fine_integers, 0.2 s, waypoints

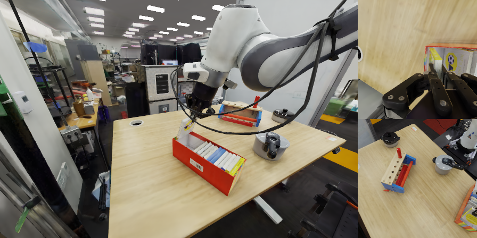R 596 367 184, 35 2 -94, -90 -25 -34, 13. Camera 241 647 406, 77 -46 -45, -50 -86 2
59635,36661,18439,-22811,17576,-3939,1321

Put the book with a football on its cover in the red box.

59439,36798,11856,-22737,17433,-3900,97
